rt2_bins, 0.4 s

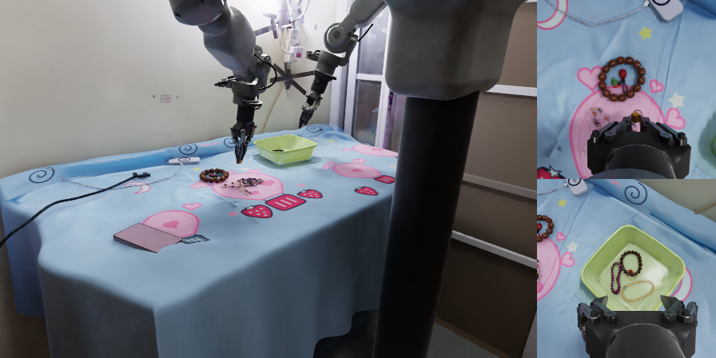R 538 -198 122, 26 23 -94, 51 -86 -7, 89. L 515 98 61, 16 6 -99, 39 -92 1, 14. Camera -330 730 391, 70 -62 -35, -66 -75 0

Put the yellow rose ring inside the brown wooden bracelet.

0 128 128 128 128 128 128 0 162 152 119 128 129 107 233
